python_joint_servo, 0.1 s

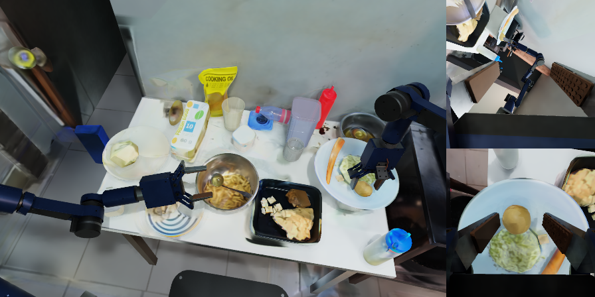R joints -1 46 -73 -71 -87 33, 485 -366 142, -20 -3 -98, -13 99 -1, 64. L joints 49 35 -109 -55 -51 -123, 373 96 241, 28 -95 12, 52 26 81, 74. Camera 17 -1 931, 56 9 -82, 16 -99 0
right.servo_j([-0.026, 0.796, -1.270, -1.243, -1.522, 0.580])
right.gripper.move(0.064)
left.servo_j([0.857, 0.606, -1.901, -0.952, -0.884, -2.147])
left.gripper.move(0.074)

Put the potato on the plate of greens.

right.servo_j([0.000, 0.786, -1.274, -1.230, -1.546, 0.582])
right.gripper.move(0.071)
left.servo_j([0.856, 0.608, -1.893, -0.947, -0.883, -2.154])
left.gripper.move(0.075)
